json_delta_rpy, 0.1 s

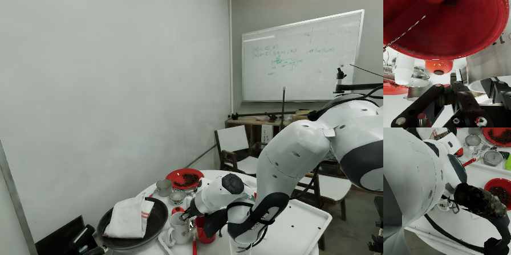R 824 36 92, 70 -12 -70, 17 99 0, 28. Camera 396 561 647, 55 -80 -24, -83 -55 -6

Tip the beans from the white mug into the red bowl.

{}
